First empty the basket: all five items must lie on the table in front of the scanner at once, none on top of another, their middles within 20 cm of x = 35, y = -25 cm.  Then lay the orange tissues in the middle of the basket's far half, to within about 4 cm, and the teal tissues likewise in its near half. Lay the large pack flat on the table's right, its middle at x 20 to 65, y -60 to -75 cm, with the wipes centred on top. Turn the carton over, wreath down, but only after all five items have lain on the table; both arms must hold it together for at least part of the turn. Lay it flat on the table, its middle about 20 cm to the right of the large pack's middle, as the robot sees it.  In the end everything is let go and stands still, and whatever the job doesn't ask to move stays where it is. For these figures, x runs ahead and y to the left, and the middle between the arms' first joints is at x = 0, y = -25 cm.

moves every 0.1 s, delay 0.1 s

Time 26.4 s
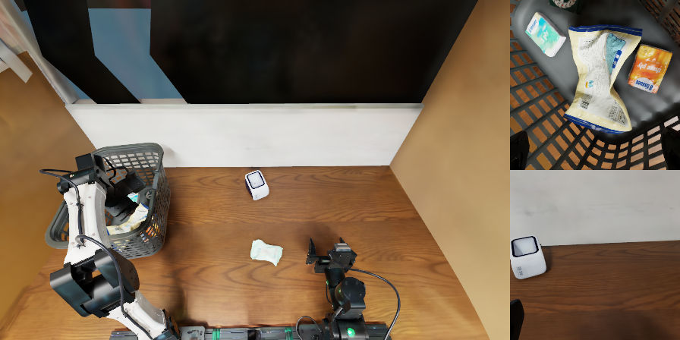C548 R566670326498503600600500502098 L387657349483594529580531449080

L483536501497487498500
L486535500497488500500
L487530498497489502500
L490524497497490502500
L492513496498492502500
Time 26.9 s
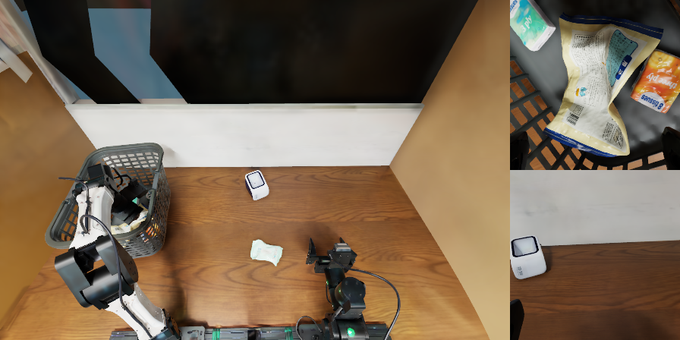C548 R566670326498503600600500502098 L383672351482595524586527457080

L494510497498494503500
L495509498499495503500
L495510498498495503500
L497510498498495502500
L497509499498496503500
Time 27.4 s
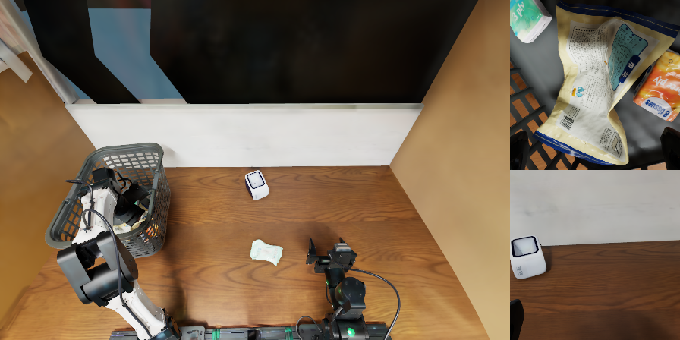C548 R566670326498503600600500502098 L382677351480596522588527461080

L497508499499496503500
L497507499499496503500
L498507498498496502500
L498504498499497502500
L498502497499498502500
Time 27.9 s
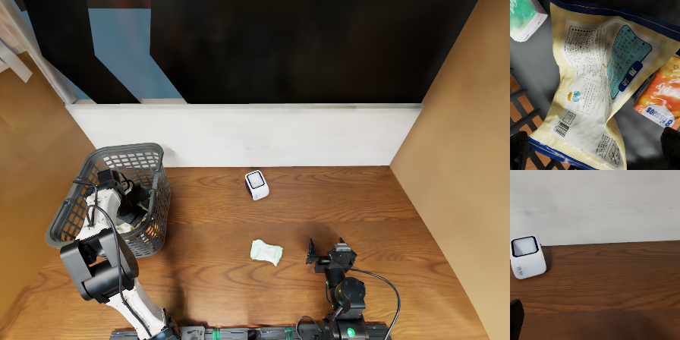C548 R566670326498503600600500502098 L382680352479596520589527462080

L497499497
L497498497
L497498497
L497498497
L498498498
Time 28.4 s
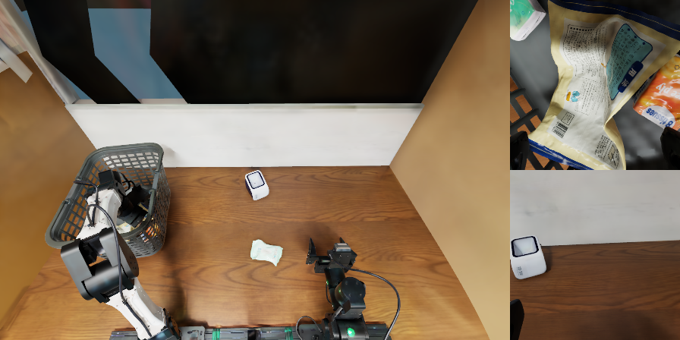C548 R566670326498503600600500502098 L382681352478596519589528463080

L499498499
L499498499
L500498500
L500497500
L500497501
